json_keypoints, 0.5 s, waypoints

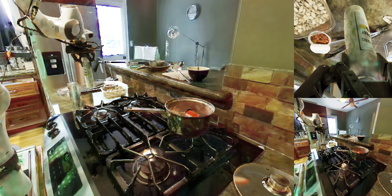R 418 527 236, 22 42 -88, -91 42 -2, 51. Camera 175 -537 387, 52 78 -35, 83 -56 -1
{"arm": {"points": [392.2, 476.7, 341.9, 450.7, 511.9, 237.0, 386.2, 542.1, 235.4]}}

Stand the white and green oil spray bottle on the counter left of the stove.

{"arm": {"points": [393.7, 500.6, 264.2, 428.1, 546.4, 157.5, 398.5, 557.6, 157.5]}}
